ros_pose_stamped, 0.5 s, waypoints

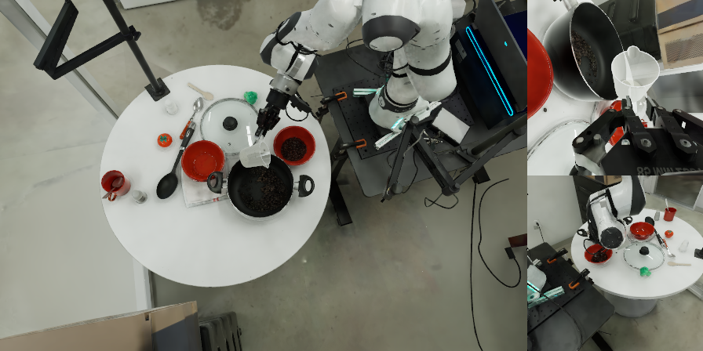R 491 -27 198, 67 62 -40, 47 6 88, 25. Camera 626 450 1430, -8 -26 -96, -95 31 0
pose: {position: {x: 0.4908, y: -0.0270, z: 0.1985}, orientation: {x: 0.439, y: 0.712, z: 0.528, w: 0.147}}
gripper: {position: 0.0255}

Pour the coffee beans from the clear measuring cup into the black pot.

pose: {position: {x: 0.4276, y: -0.0920, z: 0.2121}, orientation: {x: 0.541, y: 0.686, z: 0.485, w: 0.028}}
gripper: {position: 0.0000}
